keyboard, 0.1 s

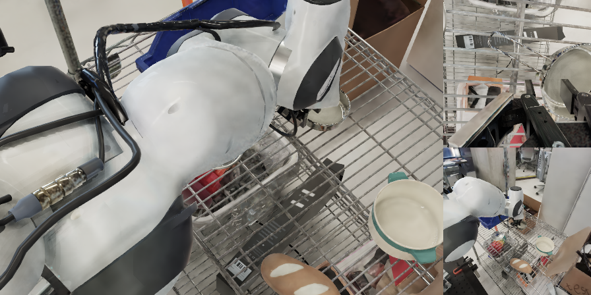R 157 852 612, 9 99 12, 71 -15 69, 36. Camera 892, 0 85 53, 100 0 0

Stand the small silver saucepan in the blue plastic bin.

> f3
